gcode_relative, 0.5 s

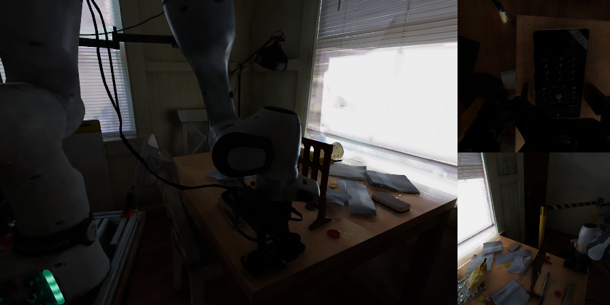R 431 -3 17, 0 0 -100, -34 94 0, 72. Camera 260 -430 422, 15 94 -31, 99 -16 0

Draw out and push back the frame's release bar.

G91 G1 X0.4 Y0.6 Z29.8 A0.0 B0.0 C-0.5 S72.4
